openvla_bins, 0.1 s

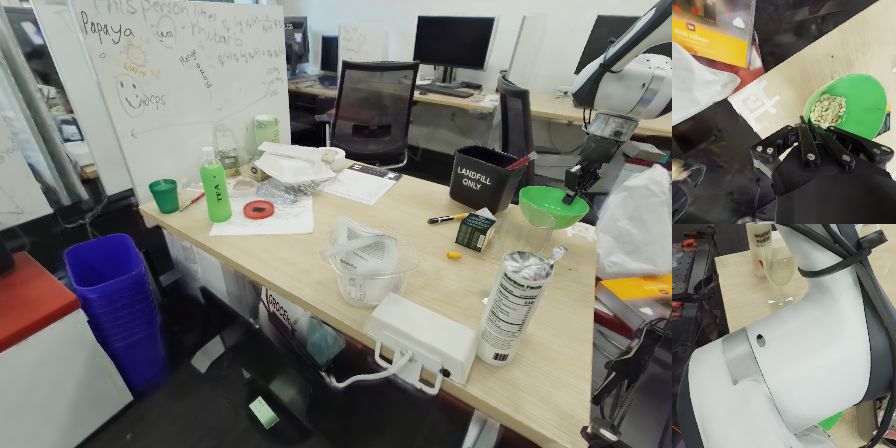R 620 -64 872, -22 88 43, -89 1 -46, 5. Camera 505, 2 -85 -53

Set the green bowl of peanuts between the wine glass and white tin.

119 125 123 128 122 125 0
